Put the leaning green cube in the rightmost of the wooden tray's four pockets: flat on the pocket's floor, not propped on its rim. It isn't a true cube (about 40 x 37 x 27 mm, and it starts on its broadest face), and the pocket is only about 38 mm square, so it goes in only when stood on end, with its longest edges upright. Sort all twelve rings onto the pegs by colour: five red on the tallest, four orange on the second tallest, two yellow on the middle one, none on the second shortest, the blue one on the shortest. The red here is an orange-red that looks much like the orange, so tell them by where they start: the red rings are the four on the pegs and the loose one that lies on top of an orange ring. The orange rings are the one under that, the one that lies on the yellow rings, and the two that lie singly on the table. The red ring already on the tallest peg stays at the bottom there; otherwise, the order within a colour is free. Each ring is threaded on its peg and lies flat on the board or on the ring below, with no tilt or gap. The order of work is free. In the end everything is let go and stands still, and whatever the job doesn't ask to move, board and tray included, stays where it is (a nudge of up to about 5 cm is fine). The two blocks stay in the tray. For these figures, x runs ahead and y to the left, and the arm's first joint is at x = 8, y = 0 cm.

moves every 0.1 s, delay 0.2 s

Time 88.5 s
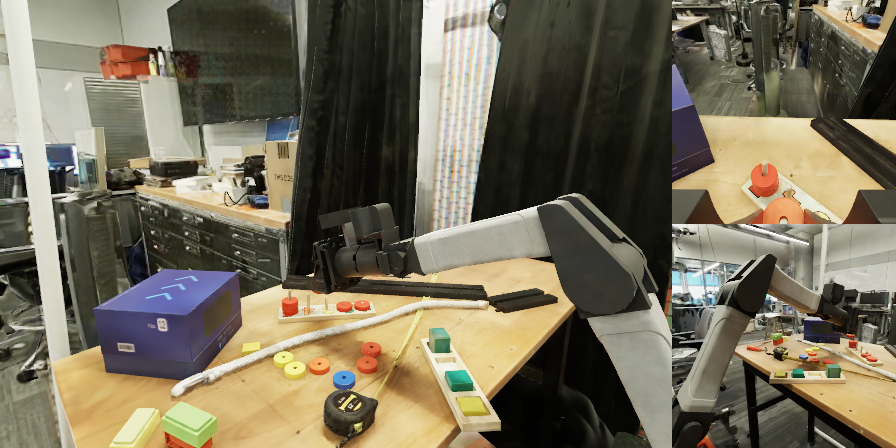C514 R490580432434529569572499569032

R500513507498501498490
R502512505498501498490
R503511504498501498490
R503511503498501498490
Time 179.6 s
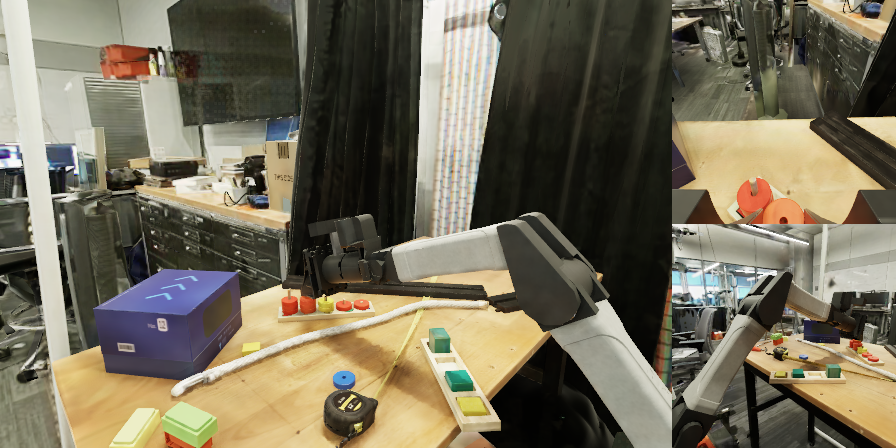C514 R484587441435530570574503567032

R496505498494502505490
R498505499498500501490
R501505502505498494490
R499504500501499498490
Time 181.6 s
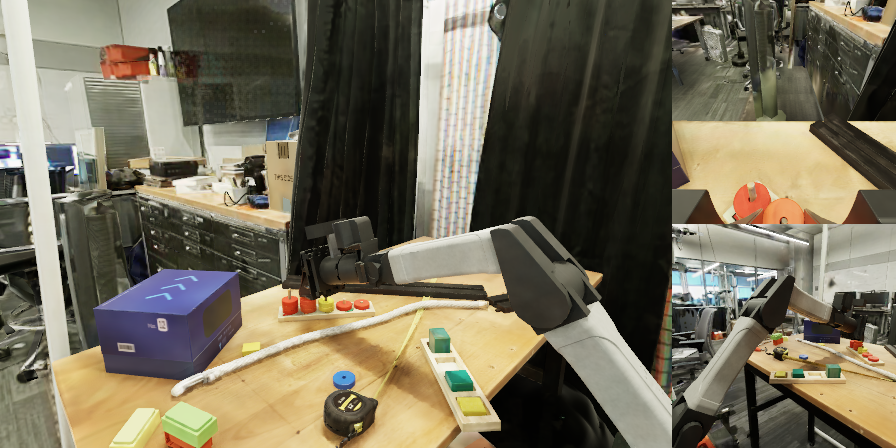C514 R482588442435529570573501568032

R499503498
R500504498
R500504499
R501504499
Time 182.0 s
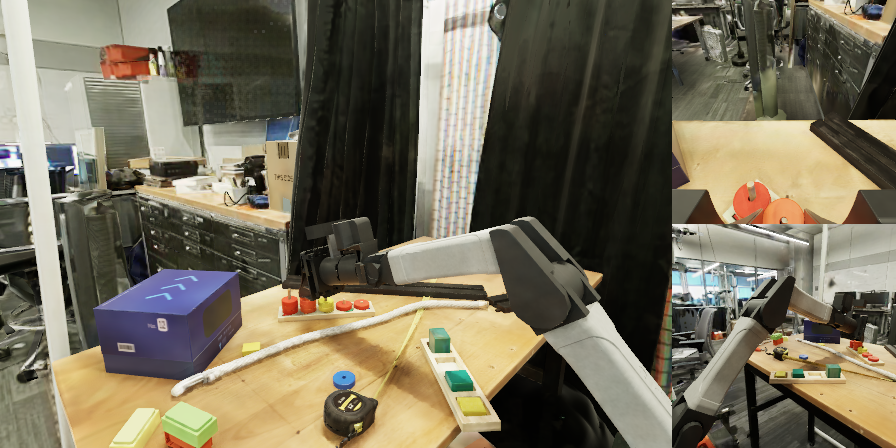C514 R482589442435529570574501568032

R501503499
R501503499
R501503499
R501503500
R501503500
R501503500
R500503499
R501503500
R501501500
R501499500500500500490
R500499499500499500514
R500499499500499500512
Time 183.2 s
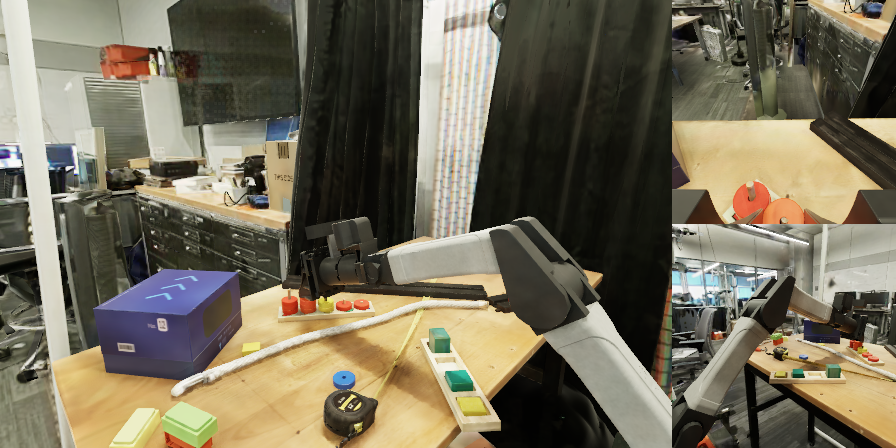C514 R482589442435530570574502567032

R500499499500499500510
R499497499
R498495500
R498494500
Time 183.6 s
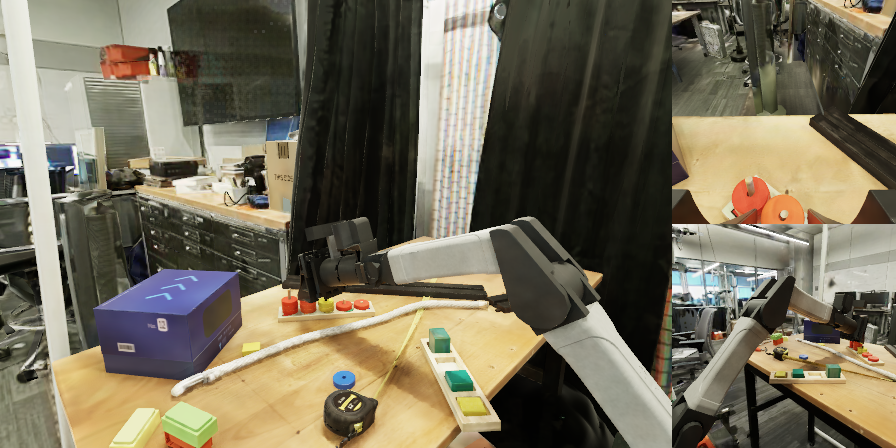C514 R483590442436531570574502567043

R498494501
R498489501503500503500
R498483501504500503500
R499470501505500505500
R500458501507500507500
R501447501509500508500
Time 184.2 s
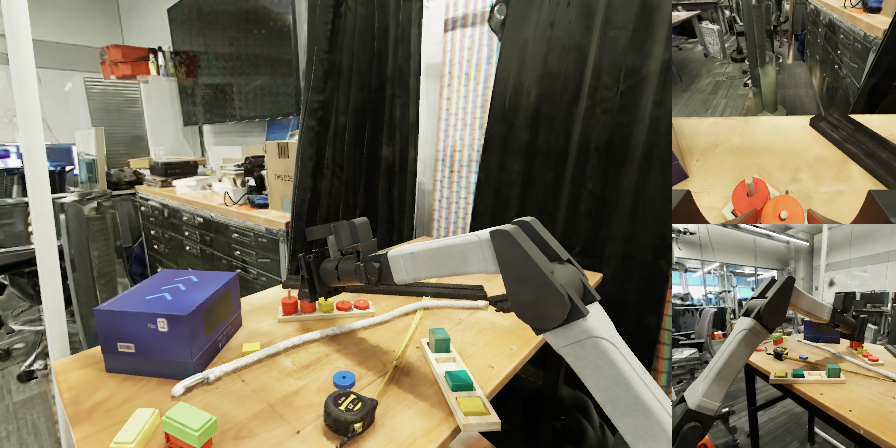C514 R483590442436531570574502567043

R502435500511499510500
R510436499511498509508
R516438498511497509508
R530453496510495506500
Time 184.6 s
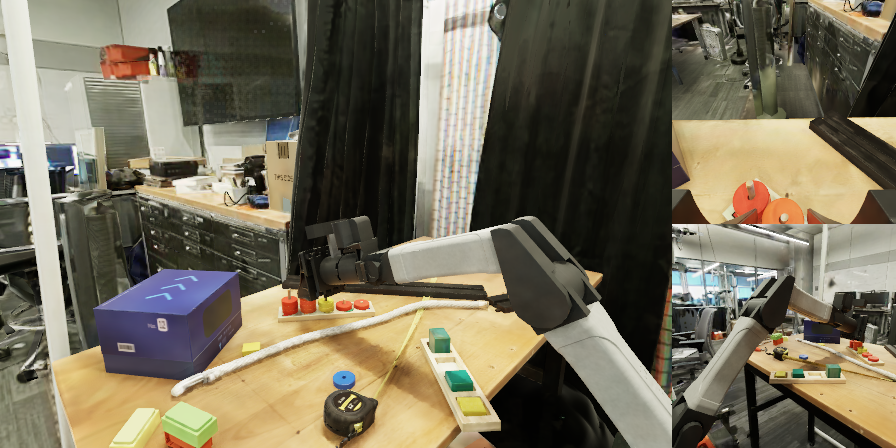C514 R483587442435529570574502567044

R540474495508494502500
R532486495506494500500
R530493494505493499500
R530494491505492499500
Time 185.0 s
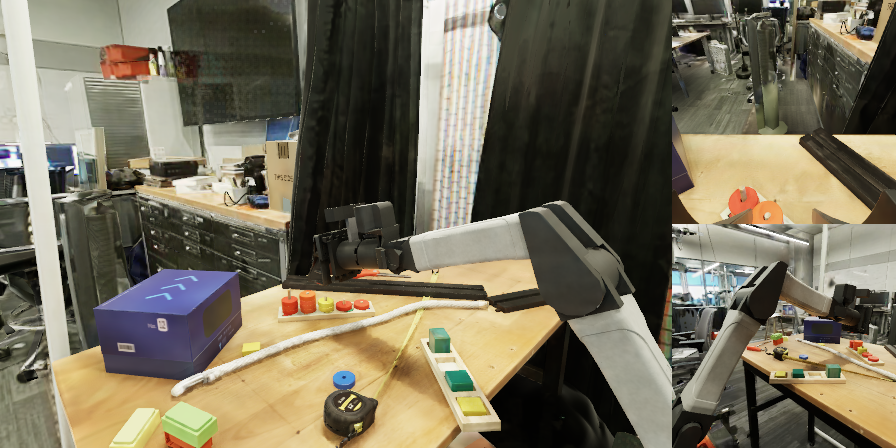C514 R492579442432523570572502569051

R535495487505491499500
R525485490506492501500
R527484493507493501500
R525485493507493501500
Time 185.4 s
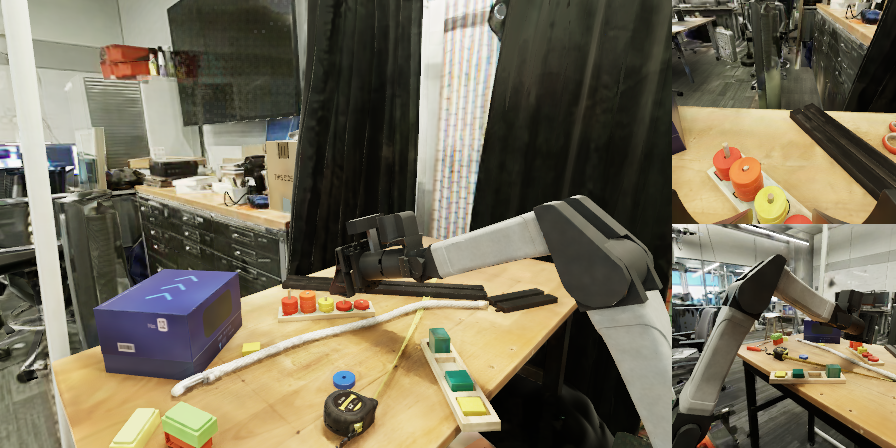C514 R502586440430528566569501573051

R527491490505493500500
R520490492505494501500
R516491494505495501500
R510491495505495501500
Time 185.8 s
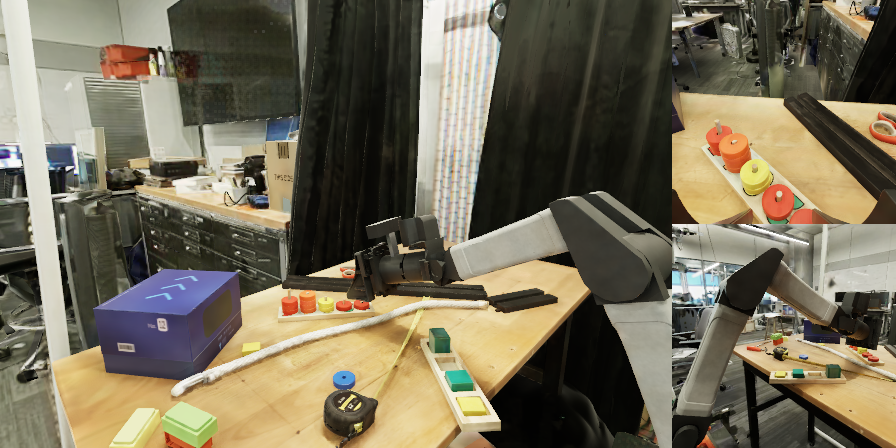C514 R511589439428529563566500575051

R508492495504495500500
R508490496504496501500
R508491497504497501500
R506494497503498500500
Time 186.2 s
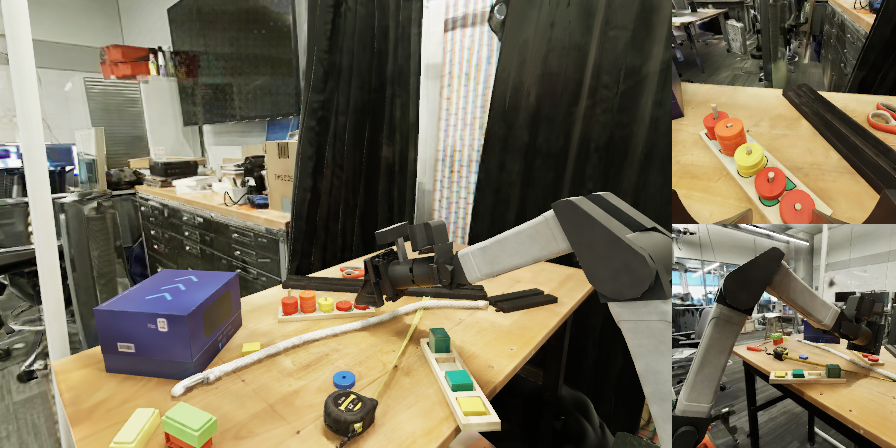C514 R514592439426530561564500577051

R503494498503498500500
R500495499503498500500
R500497500502498500500
R500496500502498500500
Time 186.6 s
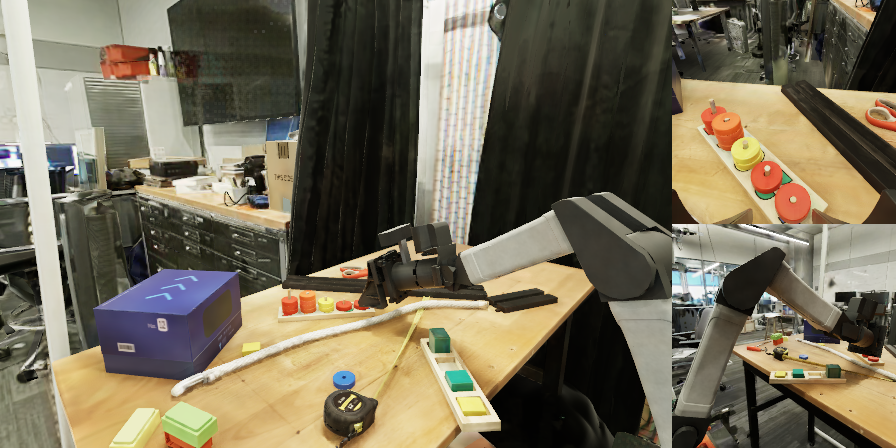C514 R516593439426531560563500578051

R500496500
R500496500
R501496500
R501496501
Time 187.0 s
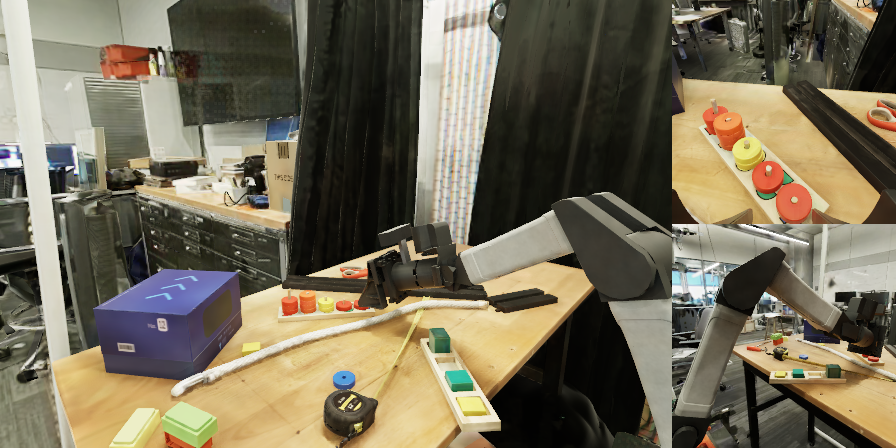C514 R516593439426531560563500578051

R501496500
R501497501
R500497500
R500497500
R500497500
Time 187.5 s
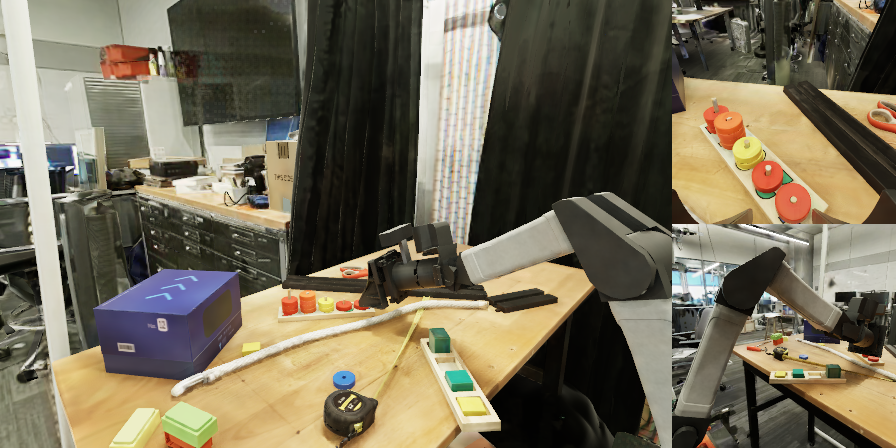C514 R516593439425531559562500579051

R500497500
R500497500
R500498500
hold
hold
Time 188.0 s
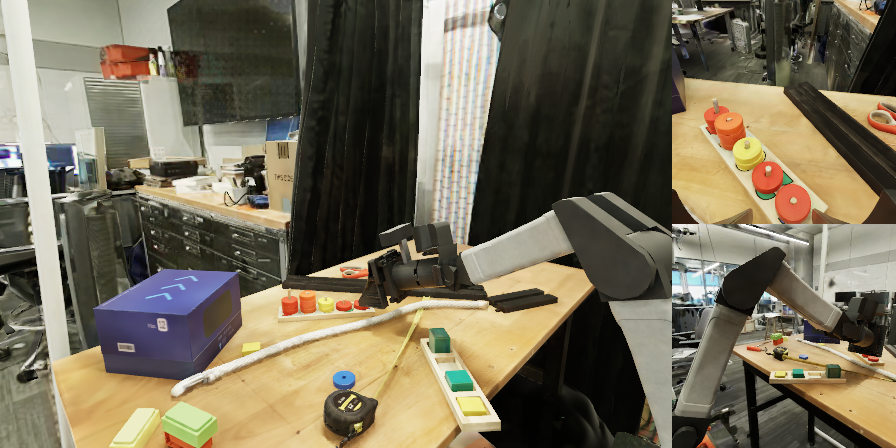C514 R516592439425530559562499579051

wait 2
R498500503
R496501507
R493503512501500501500
R491504516
R491508516
R494510511
R495510508
R496510507
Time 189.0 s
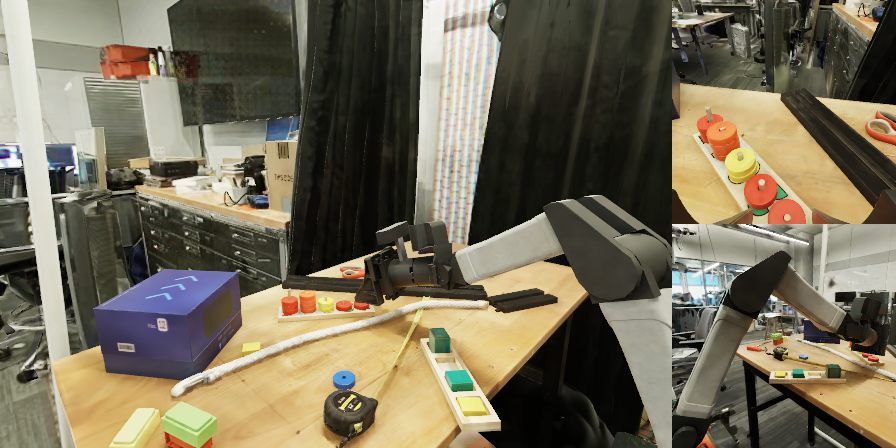C514 R514592443425528559562498579051

R495510508
R496512507498500499500
R496513505
R497512504
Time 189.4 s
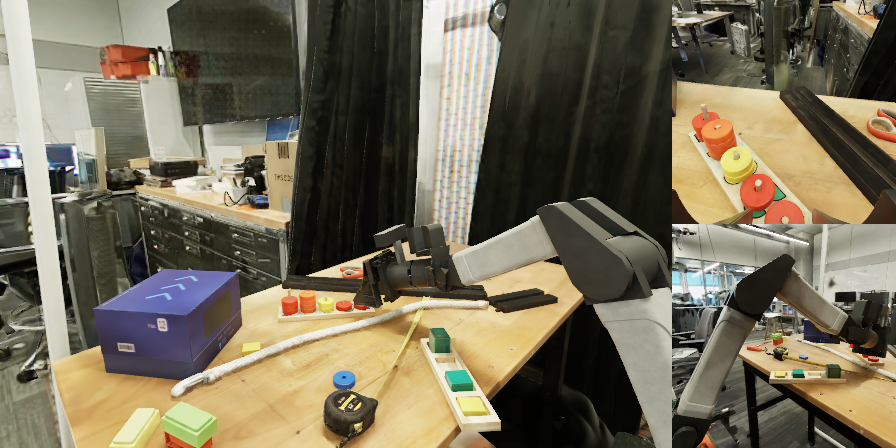C514 R513594444425528559562498579051

R498510503
R498509503
R497508503
R498508503
